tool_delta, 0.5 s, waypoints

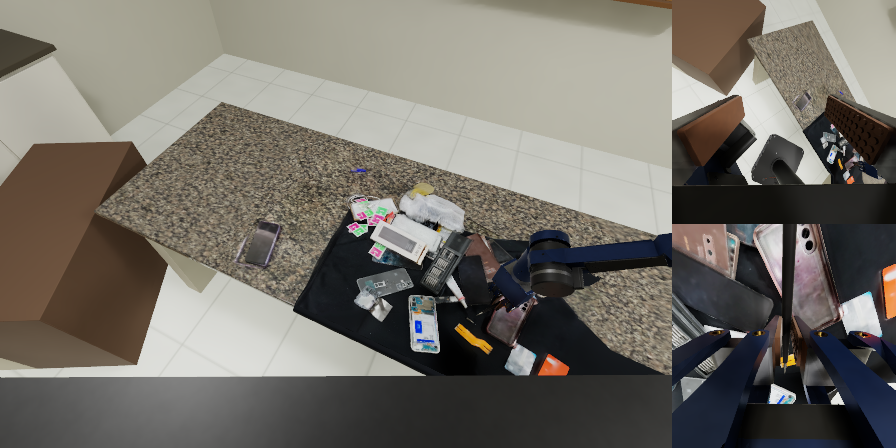R 431 819 332, 13 99 5, 42 -1 -91, 9. L -529 292 226, 1 81 59, 81 -35 47, 75. Base. Camera 914, 0 81 59, 100 0 0

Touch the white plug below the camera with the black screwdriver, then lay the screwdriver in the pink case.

R547530532505497471491 L500500500500500500500 B500500500
